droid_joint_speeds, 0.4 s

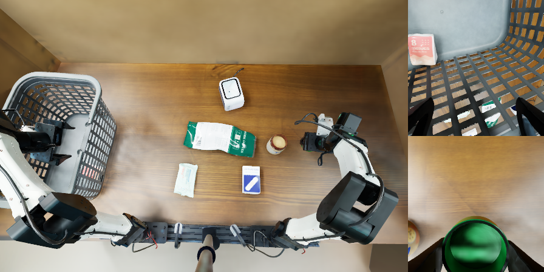R joints -27 101 63 -34 -9 -21, 347 -397 66, 35 0 -94, -7 -100 -2, 67. L joints 47 99 103 -88 21 -32, 267 452 244, 34 -17 -93, 91 -18 37, 85. Camera 55 7 898, 35 2 -94, 3 -100 -1

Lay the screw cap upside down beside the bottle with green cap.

[0.00, 0.08, -0.09, 0.16, -0.01, 0.00, 0.39, 0.04, 0.09, -0.31, 0.14, -0.17, 0.14, 0.17]
